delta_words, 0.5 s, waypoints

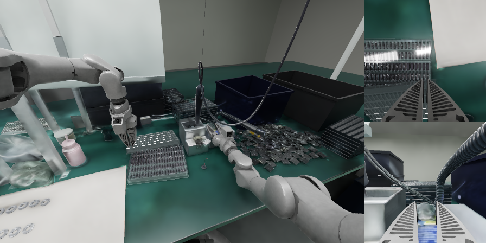R 185 536 770, -25 2 97, 97 0 25, 46. L -257 492 547, -1 100 5, -99 0 -15, 8. Base. Camera 640, 0 55 84, 100 0 0

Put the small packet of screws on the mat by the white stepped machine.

R right 3 tipaway 0 close 8 L near 1 tipaway 0 open 1 B500500500
